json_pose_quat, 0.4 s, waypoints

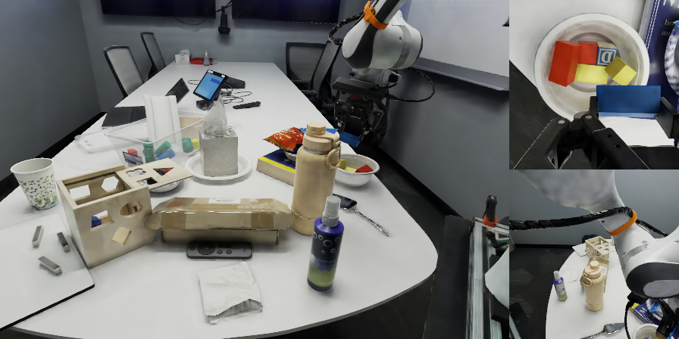R 440 -330 147, 10 -3 -99, 100 0 10, 59. Camera 189 568 450, 50 -75 -44, -82 -57 3
{"arm": {"position": [0.440, -0.330, 0.147], "rotation": [0.045, 0.708, 0.705, 0.023], "gripper": 0.059}}

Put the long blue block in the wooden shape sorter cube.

{"arm": {"position": [0.506, -0.176, 0.225], "rotation": [0.037, 0.648, 0.759, 0.054], "gripper": 0.018}}
